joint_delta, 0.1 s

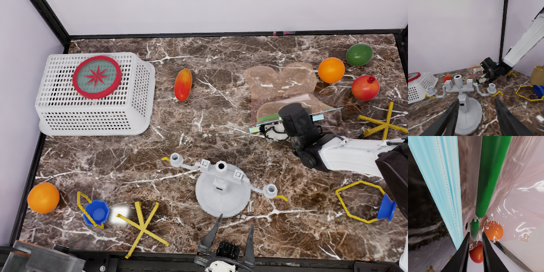R joints 39 118 58 14 34 -80, 436 -203 22, 80 -12 -59, 60 25 76, 20. L joints -102 110 55 65 -85 13, 86 -16 219, 96 -30 0, -30 -95 -4, 59. Camera -6 -5 850, 41 8 -91, 4 -100 -7

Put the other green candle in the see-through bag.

R514475429599525502499 L500500500500500500501
